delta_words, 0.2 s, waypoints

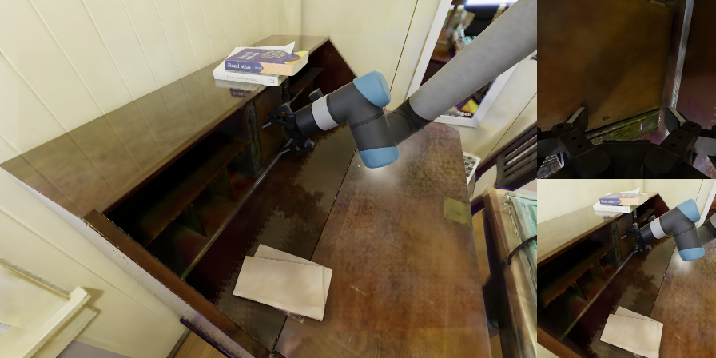R -9 348 540, -75 57 33, 52 82 -23, 85. Camera 444, -5 69 73, 100 7 0

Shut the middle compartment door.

R left 7 down 2 away 3 cw 1 open 1
